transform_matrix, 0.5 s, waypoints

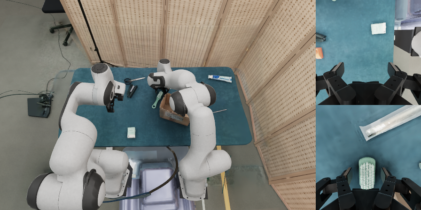R 601 -29 23, -14 5 -99, -39 -92 1, 56. L 330 245 315, 1 2 -100, -100 3 -1, 85. Camera -168 -12 1241, 48 0 -88, 3 -100 2
right matrix: 0.909 -0.395 -0.136 0.601 -0.391 -0.919 0.052 -0.029 -0.145 0.005 -0.989 0.023; gripper: 0.056
left matrix: -0.030 -1.000 0.007 0.330 -0.999 0.030 0.016 0.245 -0.016 -0.007 -1.000 0.315; gripper: 0.085

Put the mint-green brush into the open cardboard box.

right matrix: 0.909 -0.394 -0.136 0.601 -0.391 -0.919 0.051 -0.030 -0.145 0.007 -0.989 0.023; gripper: 0.002
